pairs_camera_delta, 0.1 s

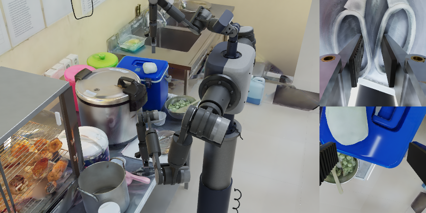R -41 -357 2289, -1 73 68, -6 -68 73, 72. L -64 341 1969, 10 85 52, -1 -52 85, 21. Camera 1426, 0 -83 -56

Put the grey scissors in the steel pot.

R: position x=+0 y=+0 z=+0 grip=+2 | L: position x=+2 y=-7 z=-4 rotation rx=+0.0 ry=+0.0 rz=+0.0 grip=-21
